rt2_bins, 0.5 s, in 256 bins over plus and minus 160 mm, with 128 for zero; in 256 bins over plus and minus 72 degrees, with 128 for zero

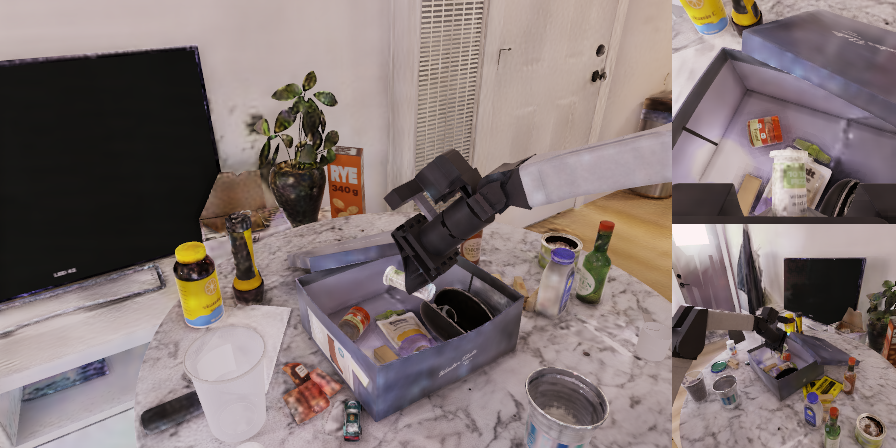R 567 66 137, 66 9 -75, 11 -99 -3, 26. Camera 181 599 586, 66 -60 -45, -69 -72 -4

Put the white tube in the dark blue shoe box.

0 150 171 85 127 126 140 255
